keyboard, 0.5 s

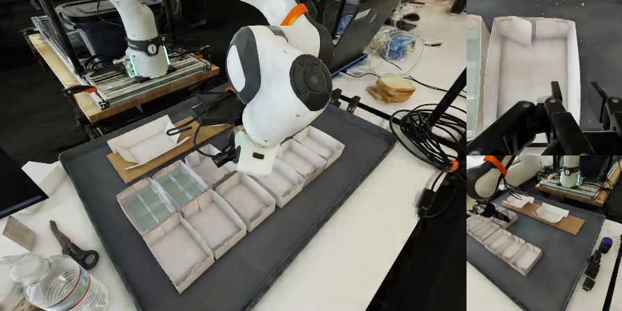R -15 426 409, -35 84 43, 74 -4 67, 32. Camera 469, 0 72 70, 100 -1 0

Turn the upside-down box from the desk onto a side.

> a85 r16 s3 k13 e7 z13
